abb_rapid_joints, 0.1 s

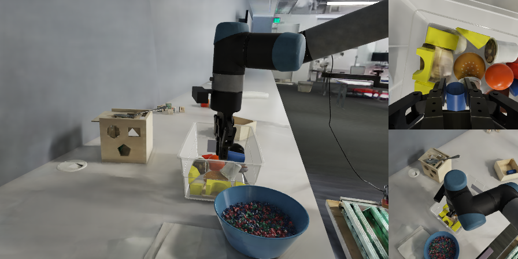R joints -197 -84 106 -112 -90 -39, 524 -17 105, 0 0 -100, 38 -92 0, 24. Camera 441 615 350, 23 -93 -29, -97 -26 5
MoveAbsJ [-196.6,-83.9,106.1,-112.1,-90.1,-39.2], vmax, fine, tool0;
g_MoveTo 23.8;

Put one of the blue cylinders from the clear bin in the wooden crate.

MoveAbsJ [-202.0,-86.5,97.6,-101.1,-90.4,-50.4], vmax, fine, tool0;
g_MoveTo 0.0;
